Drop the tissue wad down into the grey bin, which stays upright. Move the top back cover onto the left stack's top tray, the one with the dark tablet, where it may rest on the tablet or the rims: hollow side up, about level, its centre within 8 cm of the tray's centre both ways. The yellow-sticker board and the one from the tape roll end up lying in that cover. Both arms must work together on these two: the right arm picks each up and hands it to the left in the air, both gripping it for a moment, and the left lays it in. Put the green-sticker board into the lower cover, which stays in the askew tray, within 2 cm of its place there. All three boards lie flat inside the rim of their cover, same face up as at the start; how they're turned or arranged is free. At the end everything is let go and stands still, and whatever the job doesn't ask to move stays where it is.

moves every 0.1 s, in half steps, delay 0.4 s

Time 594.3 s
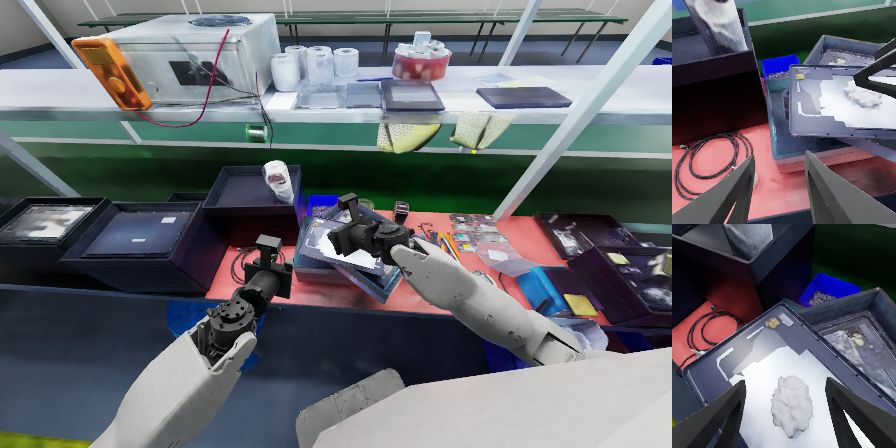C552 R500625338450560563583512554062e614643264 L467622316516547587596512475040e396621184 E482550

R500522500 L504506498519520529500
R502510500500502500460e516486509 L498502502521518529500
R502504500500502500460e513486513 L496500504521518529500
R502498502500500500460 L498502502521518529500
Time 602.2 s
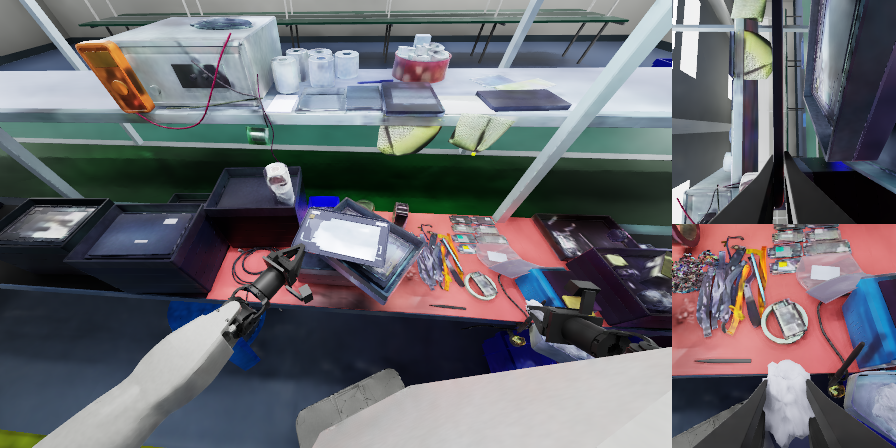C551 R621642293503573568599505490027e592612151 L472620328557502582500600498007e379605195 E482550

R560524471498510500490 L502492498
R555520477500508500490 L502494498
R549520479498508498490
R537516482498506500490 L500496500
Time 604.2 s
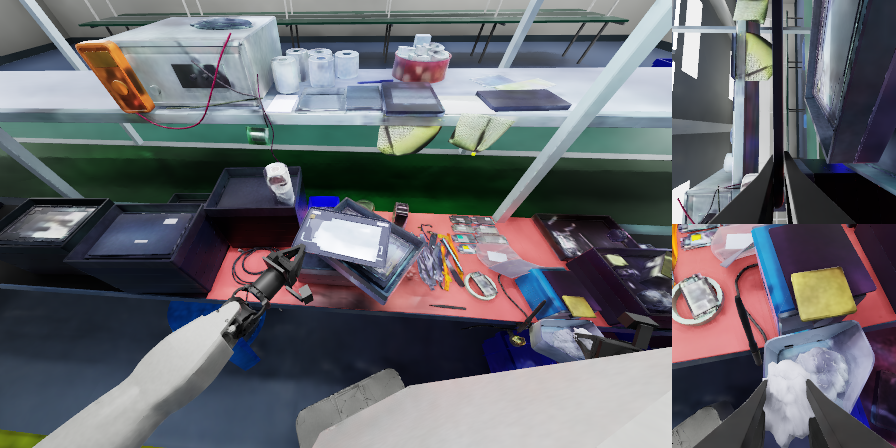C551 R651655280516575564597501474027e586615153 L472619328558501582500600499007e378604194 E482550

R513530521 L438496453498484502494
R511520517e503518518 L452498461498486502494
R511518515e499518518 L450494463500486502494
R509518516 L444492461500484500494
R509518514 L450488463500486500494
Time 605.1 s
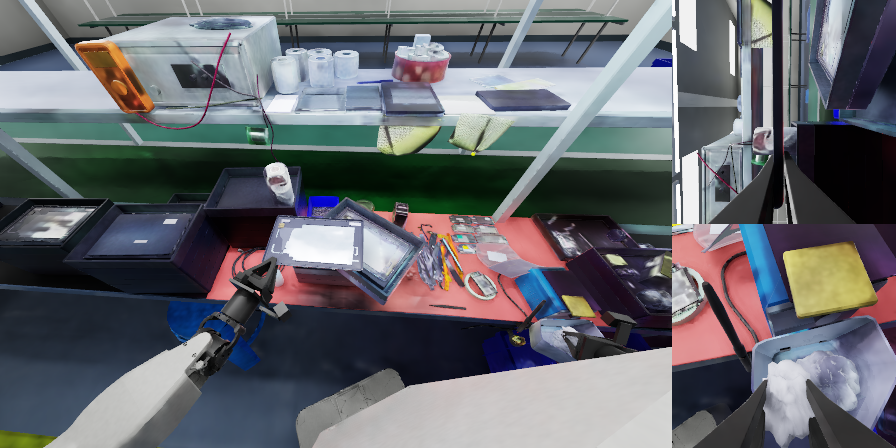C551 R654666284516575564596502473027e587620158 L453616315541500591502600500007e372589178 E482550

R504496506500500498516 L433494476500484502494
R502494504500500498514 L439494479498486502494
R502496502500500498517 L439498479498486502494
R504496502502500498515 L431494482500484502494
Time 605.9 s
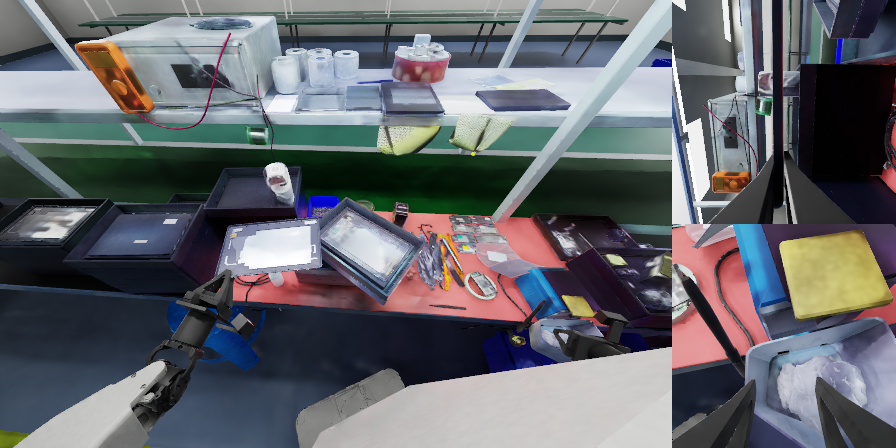C551 R655669285516575564596502474055e588622159 L428613307522499598502600500007e369571166 E482550

R494478492496496500500e502490494 L432498496500484502494
R489458483494490502500e513476483 L428498498500484502494
R487454481494488502500 L434498499500486502494
R474456491492486500500 L434498501500486502494
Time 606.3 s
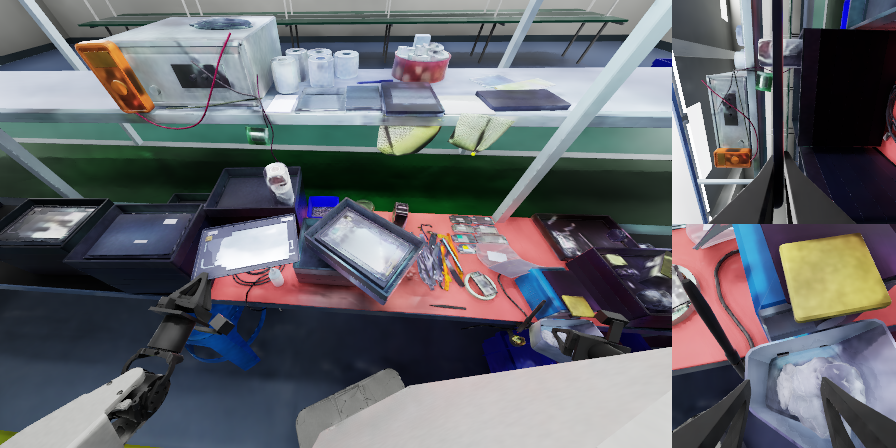C551 R655669286516575564596501474056e588621159 L415613305512500599502600500007e368564163 E482550

R454456506488484501500 L428498504500484502494
R447454515490482501500 L434498505500484502494
R448470531492482502500 L436500507500486502494
R446486541490482501500e537510524 L435498509500486502494
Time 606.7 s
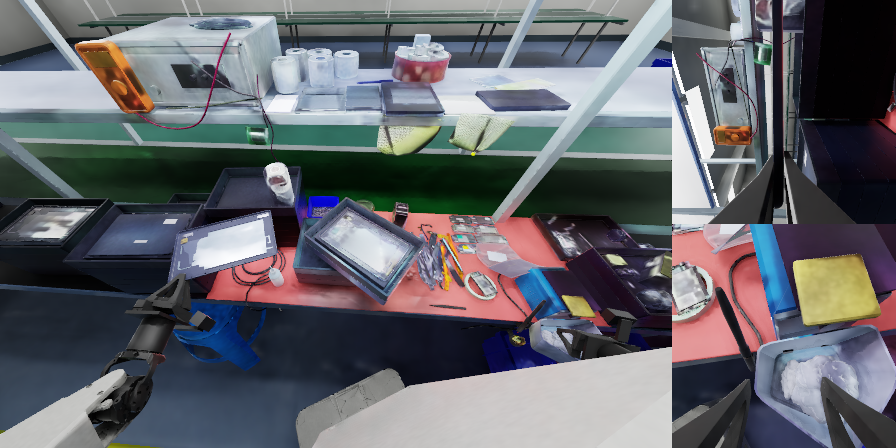C551 R653662283513577562598500480056e591618157 L402614305502500600502600500007e368560162 E482550

R443492547490482501500e577484520 L433494511502486502494
R443488553492482502505 L431494512502484502494
R439488553490478501505 L431496512500484502494
R449490547486480497500e604430537 L433496513500486502494
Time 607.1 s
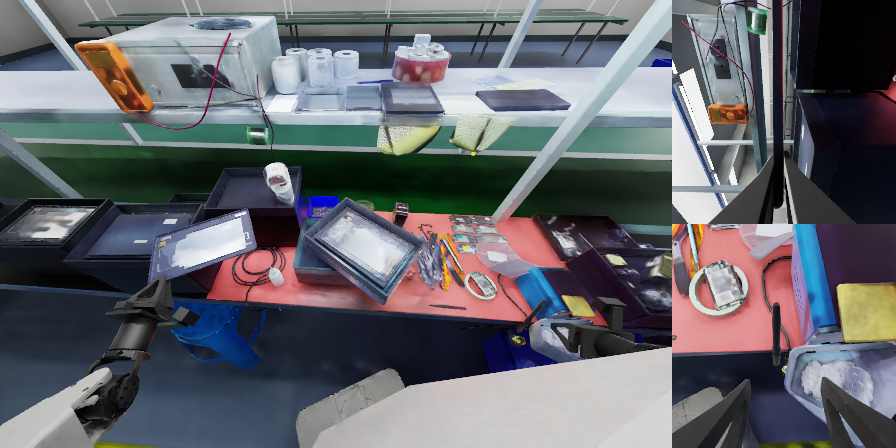C551 R642657288504582556600500492056e600614156 L390615306492501600502600499007e368559162 E482550

R447490557486480501500 L437494515500486500494
R455490562486480501500 L437492515500484500494
R465490564486480499500e620434586 L439492513500484500494
R472504575486478499505e632444609 L437494513500486500494e506510506
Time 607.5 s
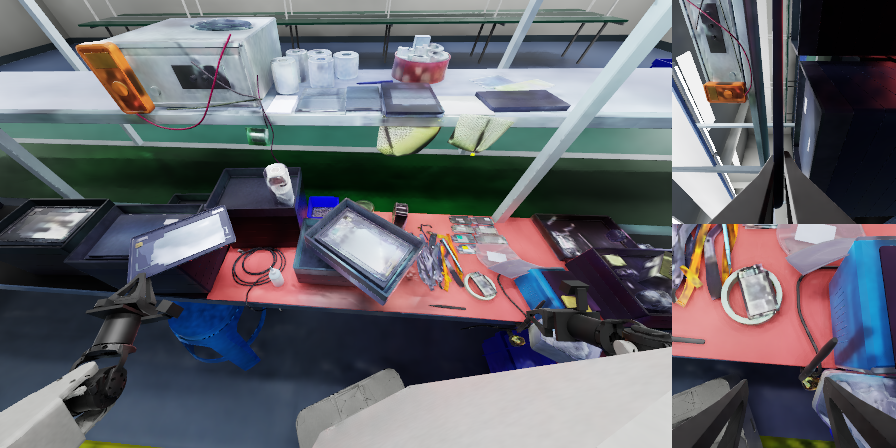C551 R629658299496585552600502505060e618608163 L374616308480501598501600499007e368560163 E482550

R478520585486476501505e641454630 L435494513500486500494e504518502
R489528592486476499500e635466641 L427502510500484500494e504526502
R497544590486476499500e615478638 L424526504496482500494e504530506
R502554584488478499500e595486631 L434530503494482498494
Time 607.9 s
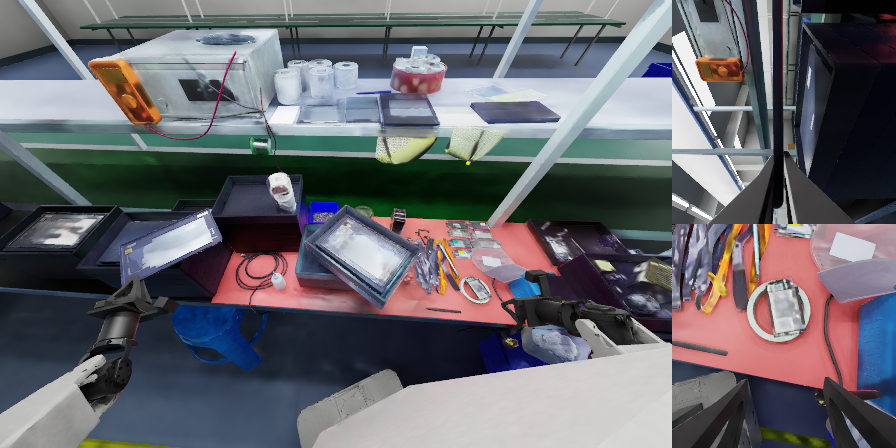C551 R630665306491588547599503513062e638608173 L369624310472500596501600500007e374569166 E482550

R504556576492482500500e574492616 L454518506496488498494
R505546560494486500500e554496589 L467496510500492500494
R504534536496492500500e531502554 L469484512502494502494
R503524516 L474492509500494502494
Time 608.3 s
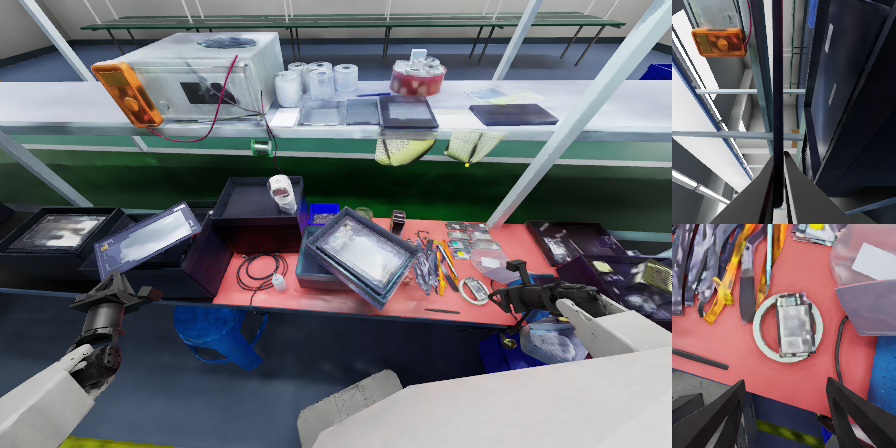C551 R629673318487591540597504523064e653605191 L355628312461502592501600499007e376574167 E482550

R500522502 L476498505
R496520496 L480496505500496502494
R504514498 L486496505
R502512500 L488496505502496500494
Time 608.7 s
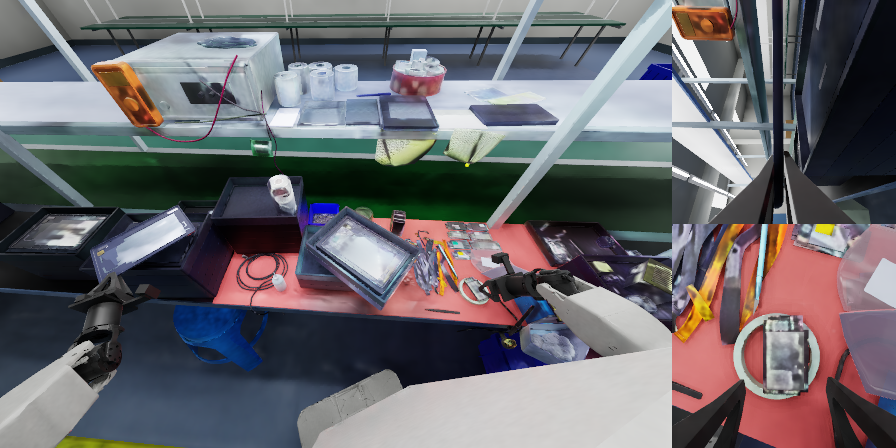C551 R630680327485592537596504529064e659605203 L350628314457502590502600499007e377577169 E482550

R500512502 L488496505
R498514500 L488494505500496500494
R498510500 L490492505
L494492504
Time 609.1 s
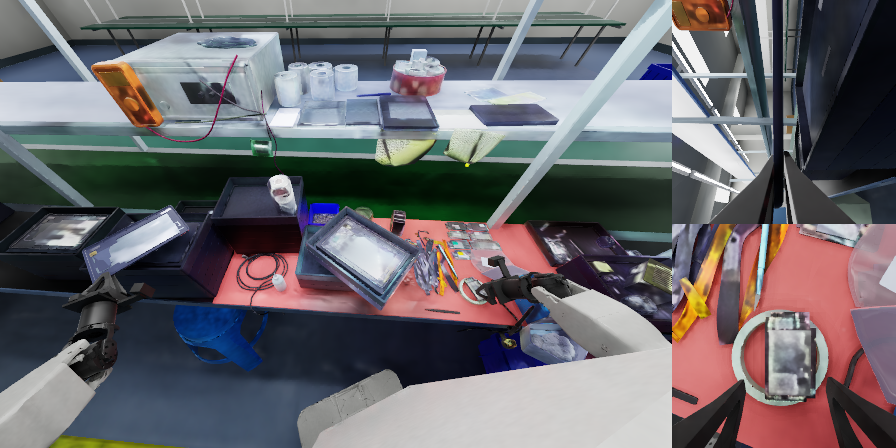C551 R630685326485592536596505529064e659606204 L346628314455501589501600499007e377577169 E482550

L498494504
L500496502
L498496502
L498496500
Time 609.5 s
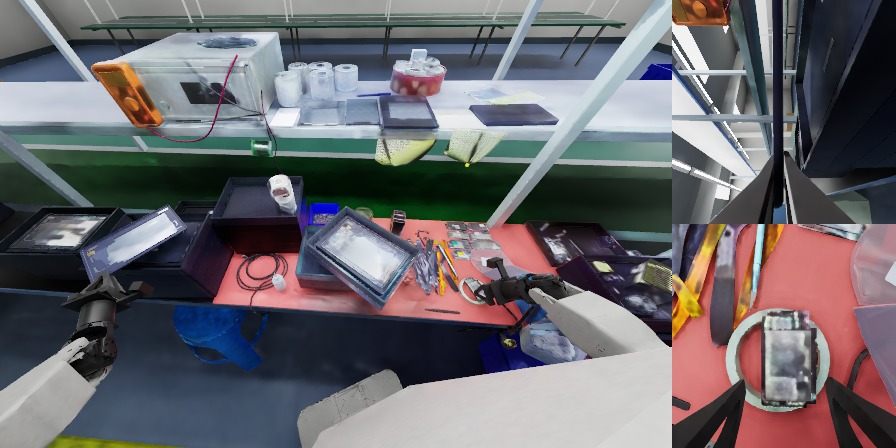C551 R629687326485592536596505529064e659606204 L345628315453501588501600499007e377578170 E482550

L498496500
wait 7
R500504502 L498508508
R502514502 L495518514
R502518502 L495528518
R502516502 L499534518
R502512504 L501530516
R500512504 L499526512
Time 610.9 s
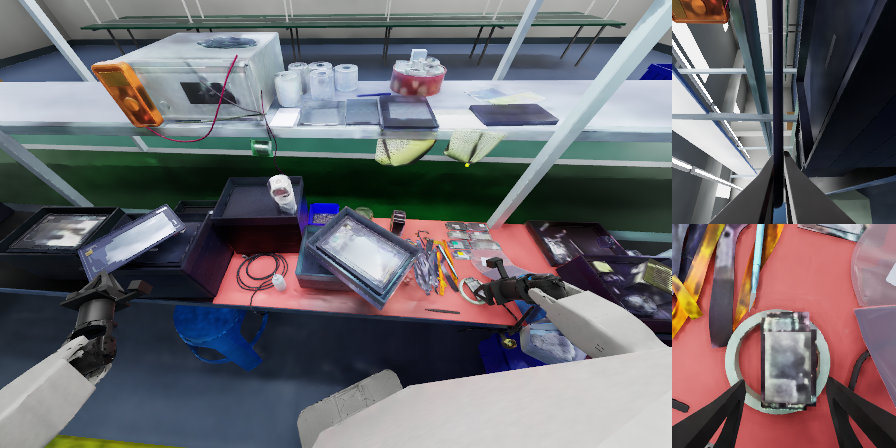C551 R629689326484592536596505529064e659607204 L343629316452501588501600499007e377580171 E482550

R500510502 L502520508
R500508502 L504516504
R502504502500500500491 L504508502500502500514
R500502500500500500491 L504502500500502500508
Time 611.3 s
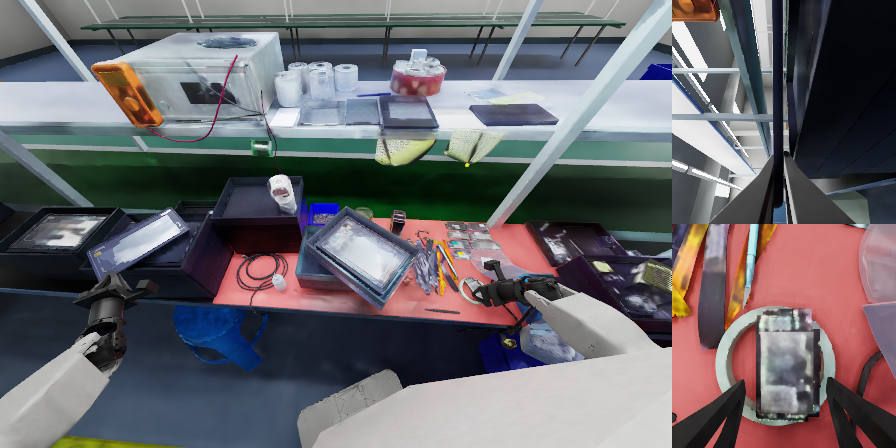C551 R629692326484592536596505528064e658608205 L343636318452502588501600499007e379586174 E482550

R500502498500500502495 L504500500500502500506
R496502496 L504502500
R496502496 L504504498
R498502496 L502504498
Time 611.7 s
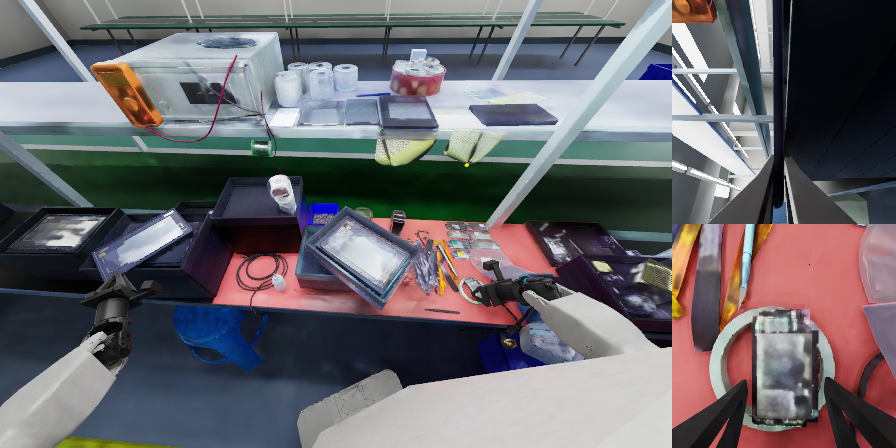C551 R630693327485592537596504529055e658608206 L343637319453501588501600500015e379588175 E482550

R498502496500500500483 L502502498498500500525
R498502496500500500483 L502502500500500500525
R496500496498500502487 L502500500500500500516
R494500496498500502488
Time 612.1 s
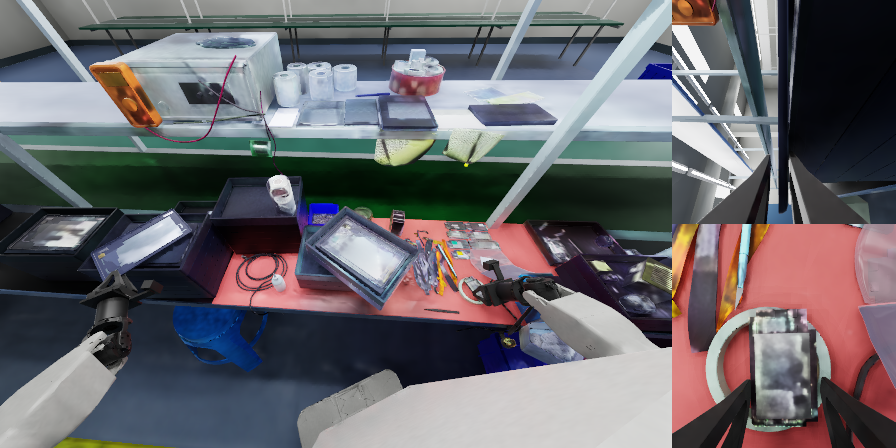C551 R630694325485592537596504529055e658609204 L342638317453500588501600500015e379589173 E482550

R494500494498500502488
R496500496
R496500496
R496488498 L507498488
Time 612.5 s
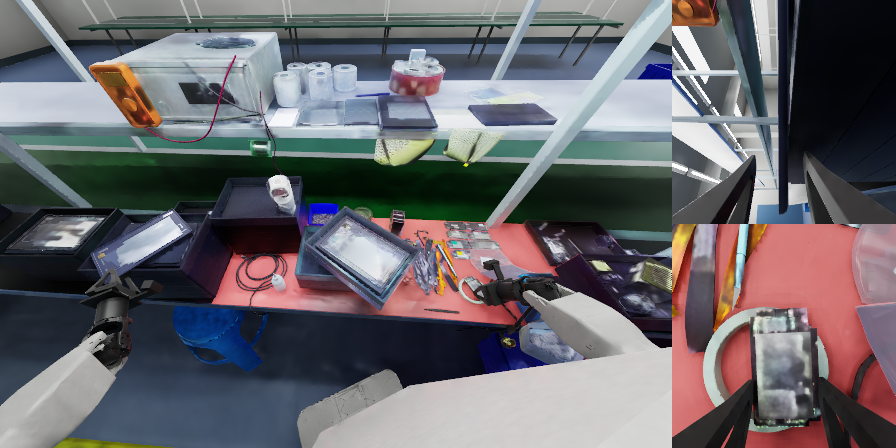C551 R630694326485592537596504529051e658609204 L342638317453500588501600500038e379588172 E482550

R494476498 L514498475
R494464500 L520498461
R498454506 L521504449
R503450510 L521500449
R504456508 L521496455
R506464504 L516494463
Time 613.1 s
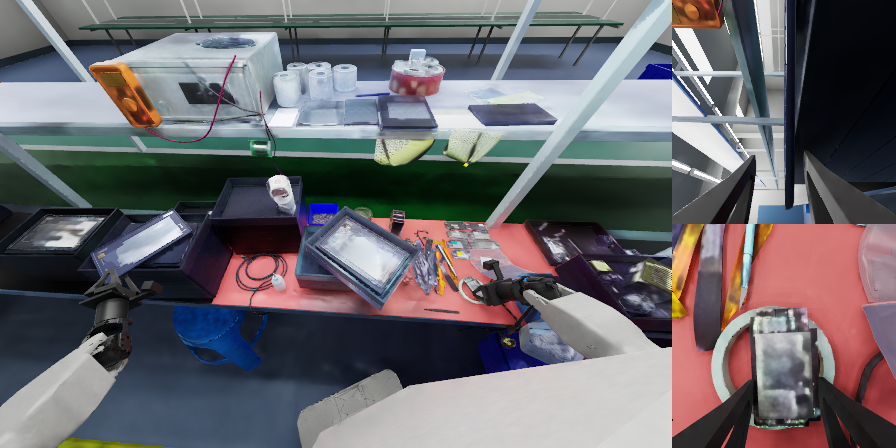C551 R627691325482592535595507529051e658608204 L345636313453499588500600502038e379585170 E482550

R508474502e508484498 L509496477
R510484503e510484501 L505490486
R512490505 L503484490
R511488509504500494490 L504480492
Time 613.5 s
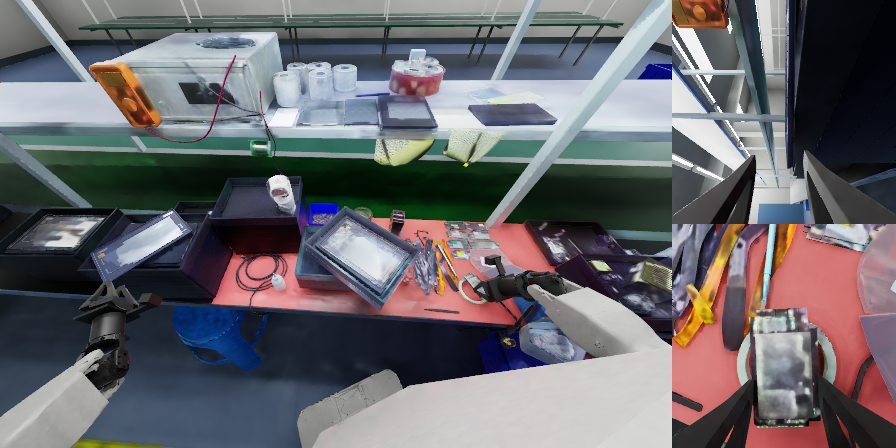C551 R626685325482592536595507530051e659607204 L348635306453499588500600502038e378580166 E482550

R511488511504500494490 L500482492
R511488509 L500482494
R506490506 L502484494
R506492504 L502484492
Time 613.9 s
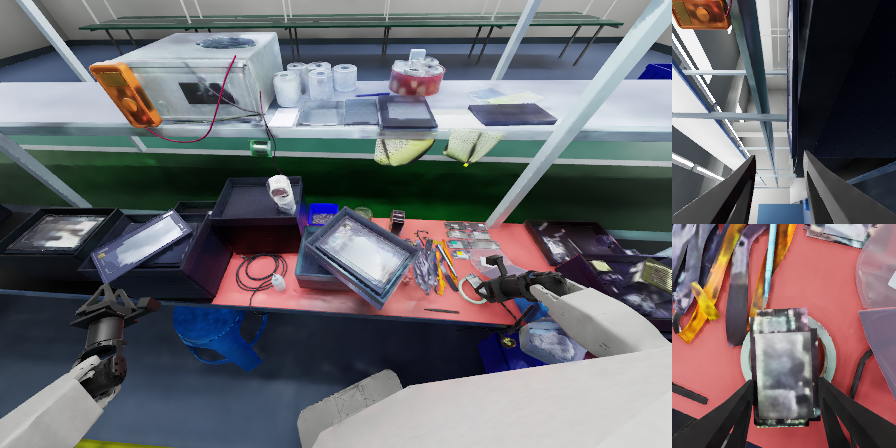C551 R626684324482592535595508529051e659606203 L350634304453499588500600501038e377576164 E482550

R504496502 L500488494
R502496500 L500494496
R502496502
hold
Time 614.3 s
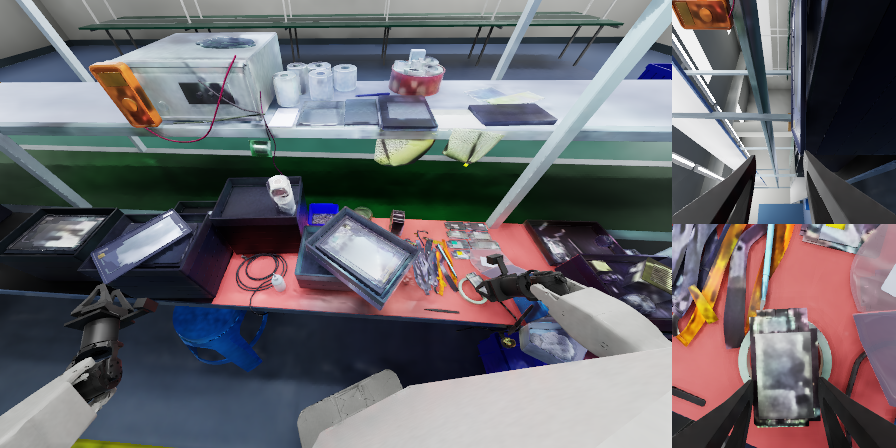C551 R627684325483592536596506529051e660606203 L350631303453500588501600501038e377574163 E482550

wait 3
R488480501500494502490 L526490500494504494500
R478460505502486504490 L552484501489508487500
R468446506502480504490 L570474502485512487506
R468446506502478504490 L568472500485512487506
R468450504502480504490 L562474502487510487500
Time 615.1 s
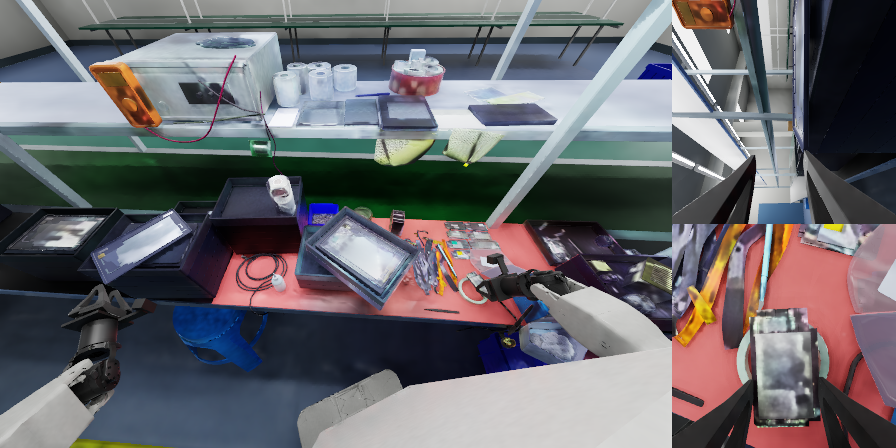C551 R626681326482591536595506531051e661604204 L353631302454504589504600498038e376570162 E482550

R468450504502480504490e515478513 L564474504487512487500
R466448502502478504490e511484511 L568478506485512487500
R466446504502480504490 L570478508487512487500
R466444506502480504490 L569476512487510487507
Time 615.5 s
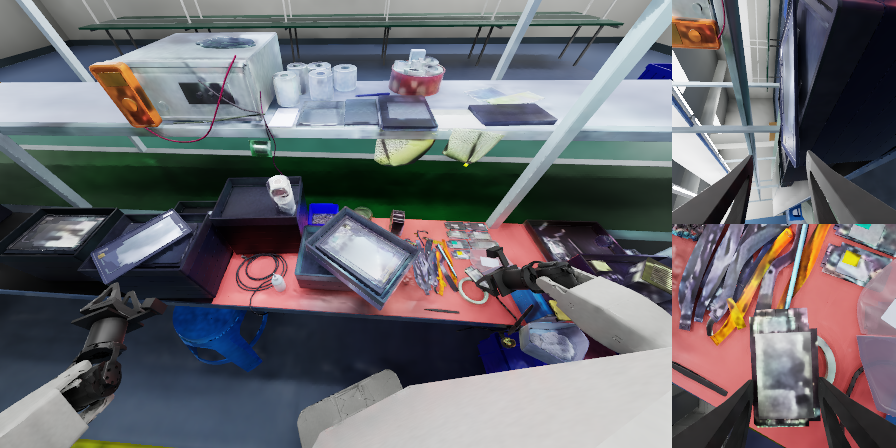C551 R621672327476590535590508542051e665599207 L366629302461516591512598487043e375563161 E482550

R464444504502478504490 L569482512485510487507
R466446502502480504490e503496514 L571480514487512487500
R466448502500480504490 L569482516487512485500
R464446504500480504490 L571486518487512485500
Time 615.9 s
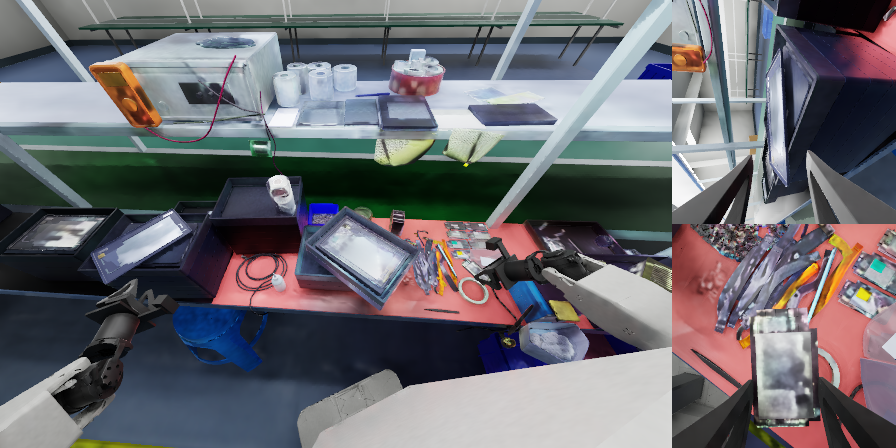C551 R615662329468589533583509555051e668596210 L379627303470530591520595475045e375559160 E482550

R465444508502480504490e507496524 L569486520489510487500
R461446508504480504490e501504524 L573490522487512485507
R457450507502480506490 L575492523485512483507
R455450507502480506490 L571488526489510485500
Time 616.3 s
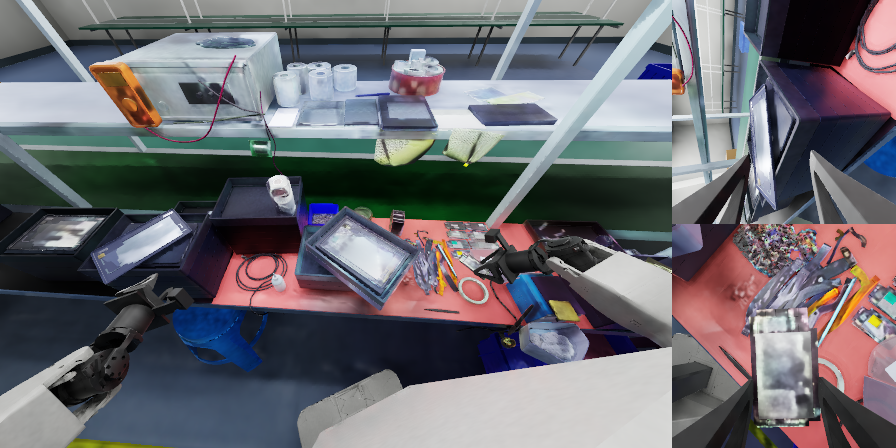C551 R608651330461587529574511566051e669594213 L393625305481543588527589463049e374559162 E482550

R453452511504478504490e502506540 L572490528489510485500
R445456509504476504490e495516542 L574494529487512485500
R445458513504480506490 L572492528489512485500
R445464513504480506490 L572488530491512485507e512572539
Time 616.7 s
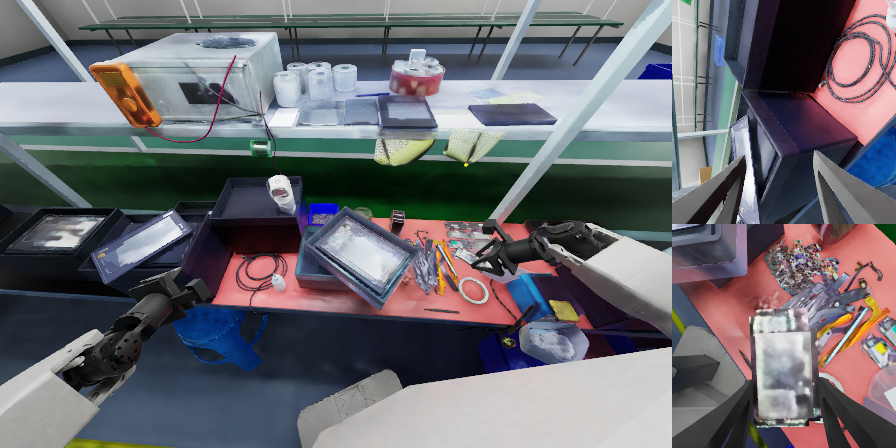C551 R601642331455586524564512576051e671593219 L406624308492554584533581451055e374566165 E482550

R439468512504478504490 L572490528487512485507e515576545
R435470510502478506490e496506558 L572492530489510485500
R435474510502478506490e494508560 L579508521485512483500
R433478516506478506490 L574496529487512483500
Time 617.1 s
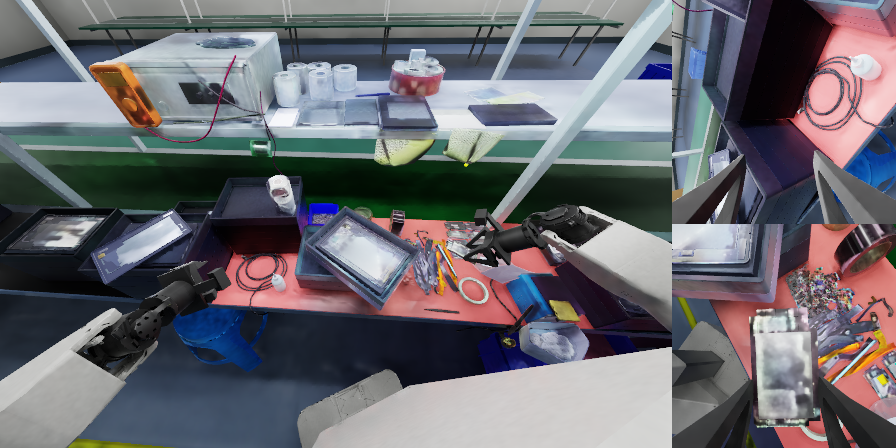C551 R592635333450584520552512584051e671594228 L420624313505563578536571440057e376578172 E482550

R437482514506480504490 L566486532489510485500
R437486516504480504490 L566484534489510485507
R437490518504480504490 L570488532487512485507
R439492518504480504490 L568492532487510485500
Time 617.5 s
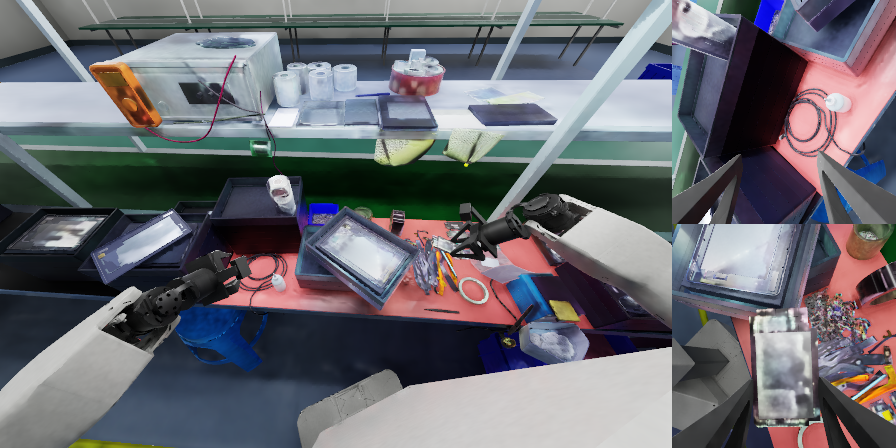C551 R577632334443582511536513592051e671593240 L437626317520571568538559428060e379591182 E482550

R439488518506478504490 L572492530487510485500
R437488520506478504490e503436590 L574490531487512485500
R441488520506480504490e500424594 L570490530489512485500
R439490520506478504490e494422598 L570490530489510485506
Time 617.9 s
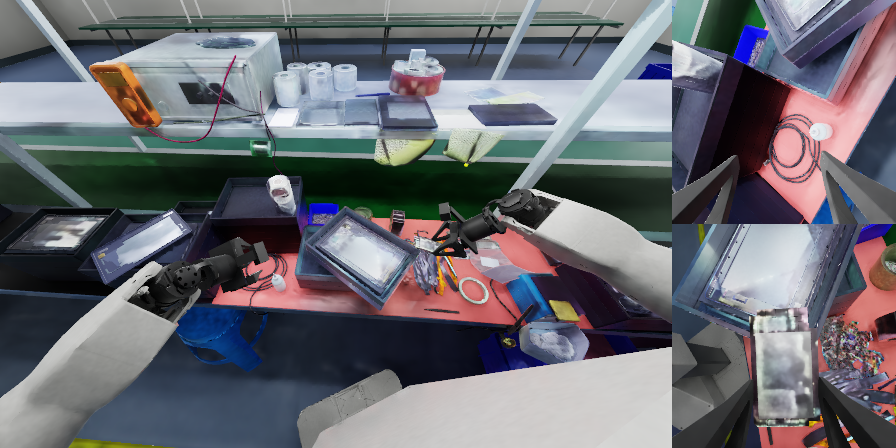C551 R566633335440580504524513596051e671590252 L448625321530574560538549421066e382599193 E482550

R433486522506478504490e478458591 L572492528487510485506
R426488524506476506490e463508578 L570492528487510485500
R412490523506472508490e445550575 L572490528487512483505
R396492526506466508490e429578580 L572492528485512485505
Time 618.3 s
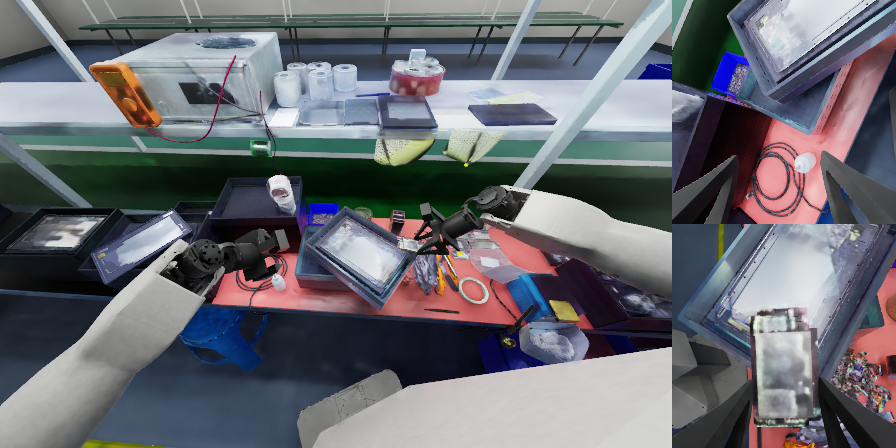C551 R556634336438579498511512599051e671583265 L462625326541576550536537414068e387605206 E482550

R382490527507462510490e415594587 L570494528485510485500
R364492526507456512490e398610594 L574492529487512485500e546524565
R350492527507452512490e381618605 L575494527487512485500
R360490526507456510490e390602597 L547496519493506490500
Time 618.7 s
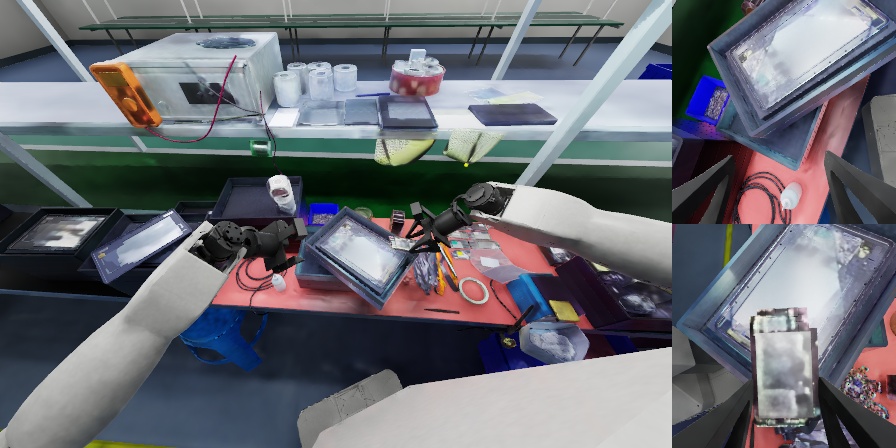C551 R550634338438578495505511599051e668583273 L477626330554576536532522408074e394611220 E482550

R352490525507452510490e379602605 L543496517492506492500
R346488523509452511490e373600607 L547506515490506493500
R360486522508458508490e386584597 L531502518496502496500
R363486518508460508490e386578593 L539500512498504496500
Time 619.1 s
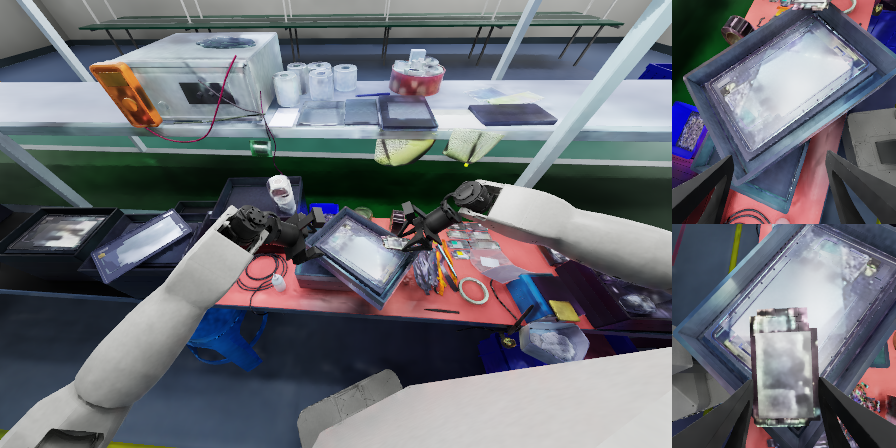C551 R545635339436576491498510599051e664589276 L489625335562573528528512405074e401615229 E482550

R369484516508464508490e391568588 L538504508498504496500
R379484515508468506490e399558580 L535508514496502498500
R399482512506474506490e414544567 L525506510
R417482509506480504490e431534552 L524502507
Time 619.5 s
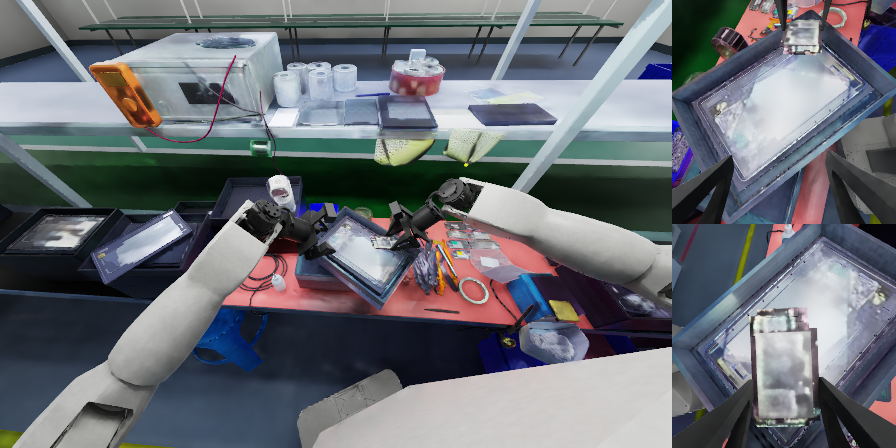C551 R536636340436575485487509599051e656597282 L496626336566572523525507403074e406617235 E482550

R438480506504488504490e450522535 L516504507
R462482502502496504490 L514504507
R480490499 L511506509
R486496497 L512506507
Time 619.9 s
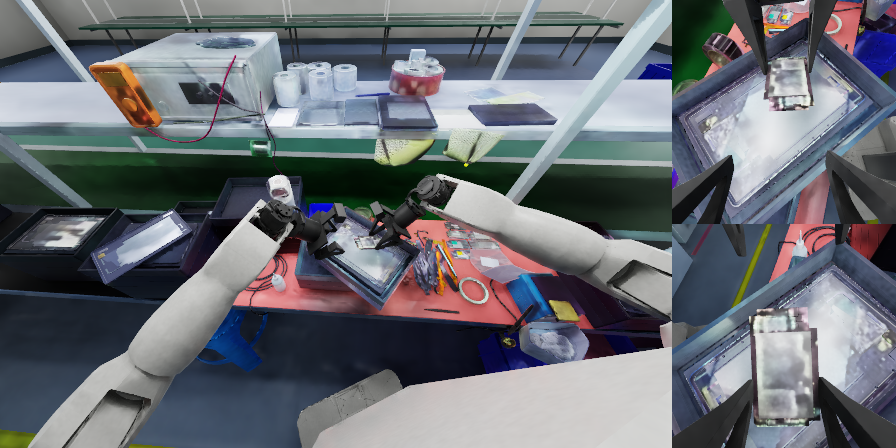C551 R521635342437574478474506596051e646604290 L503629337567571520524504403074e409619238 E482550

R484496495 L516506507e501494510
R482498495 L514504505e501492510
R488496497 L506500504
R492496500 L502496504
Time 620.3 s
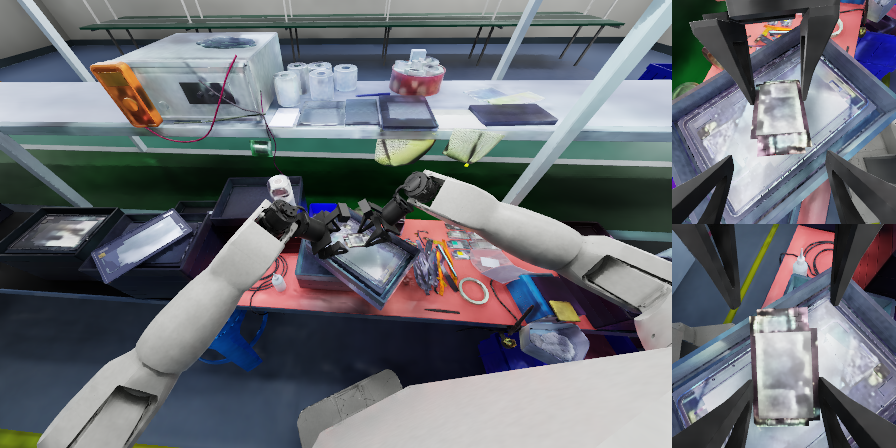C551 R518634342436574478472505596051e641606293 L504630338567572520524505403074e411619239 E482550

R496496500 L500494506
R498496500 L498496504
R496496500 L500496504
R496496500 L500496502
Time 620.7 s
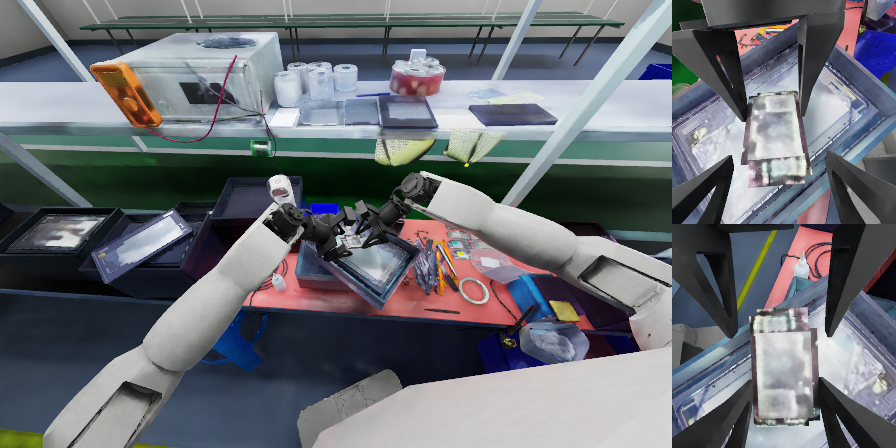C551 R516634341436574478472505596051e640607294 L506632338567572519524504403074e411619240 E482550

R498496500
hold
hold
hold
L498492504500502498487
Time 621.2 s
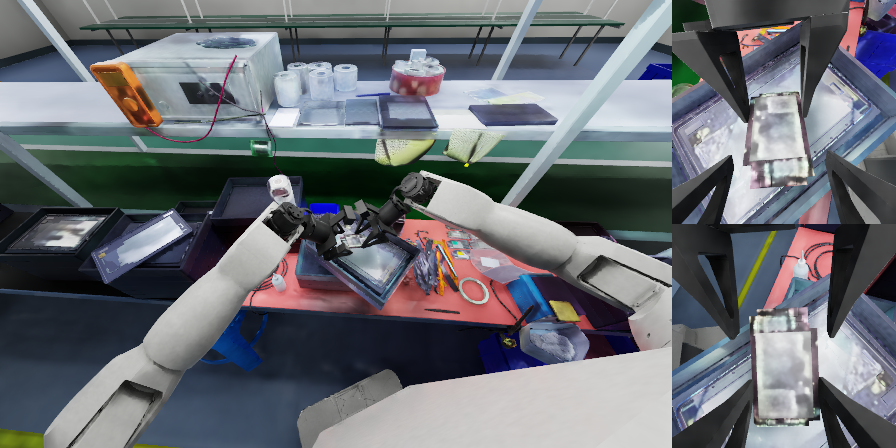C551 R515634341436573478472505596051e640607294 L506632338567572520524504403074e411619240 E482550

L498488508500502498487
L497490510500500500468
L500494504500500500476
L502496502500500500487
L500498500500500500487
